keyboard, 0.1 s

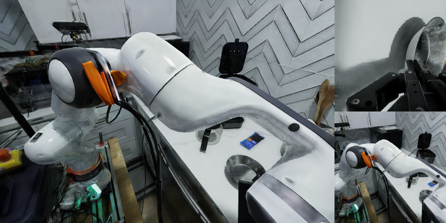R 273 476 231, 11 70 71, 11 -72 69, 5. Camera 519, -1 57 82, 100 2 0

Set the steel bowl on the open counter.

> f3 s1 x5
